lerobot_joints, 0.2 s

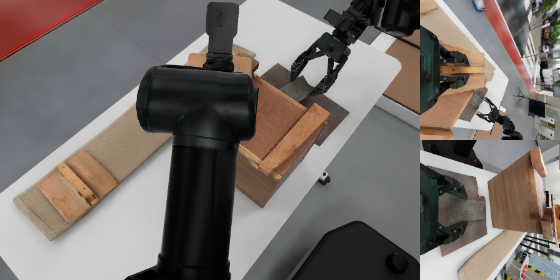R joints -34 -54 47 -76 -24 3 62, 464 -236 52, 10 72 -68, 98 -17 -3, 64. L joints -60 38 -46 -108 69 69 4, 548 26 252, 48 -56 -68, -78 -63 -3, 19. Camera 234 389 780, 36 -38 -85, -73 -68 0
{"right_j1.pos": -34.2, "right_j2.pos": -54.0, "right_j3.pos": 46.9, "right_j4.pos": -76.2, "right_j5.pos": -23.8, "right_j6.pos": 2.8, "right_j7.pos": 62.1, "right_grip.pos": 67, "left_j1.pos": -60.1, "left_j2.pos": 38.3, "left_j3.pos": -45.6, "left_j4.pos": -108.4, "left_j5.pos": 69.2, "left_j6.pos": 69.2, "left_j7.pos": 4.3, "left_grip.pos": 20}

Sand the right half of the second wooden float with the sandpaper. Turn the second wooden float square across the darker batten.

{"right_j1.pos": -35.8, "right_j2.pos": -55.2, "right_j3.pos": 46.2, "right_j4.pos": -78.5, "right_j5.pos": -24.2, "right_j6.pos": 4.7, "right_j7.pos": 63.7, "right_grip.pos": 56, "left_j1.pos": -57.9, "left_j2.pos": 37.0, "left_j3.pos": -42.6, "left_j4.pos": -109.1, "left_j5.pos": 72.9, "left_j6.pos": 70.6, "left_j7.pos": 10.9, "left_grip.pos": 0}
